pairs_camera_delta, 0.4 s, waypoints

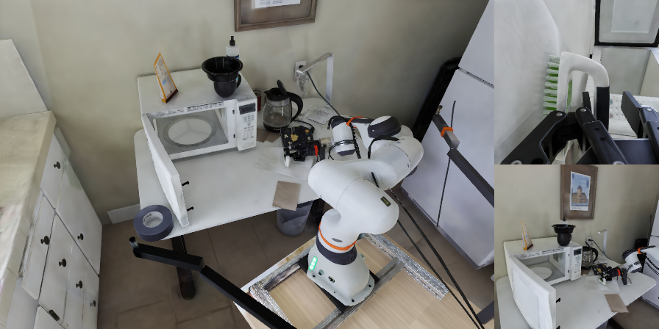R 193 -58 1531, -98 17 8, -18 -71 -68, 39. Camera 1059, 0 -74 -68

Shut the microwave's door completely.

position x=+1 y=-1 z=+2 rotation rx=+0.1 ry=-0.2 rz=+0.4 grip=-1
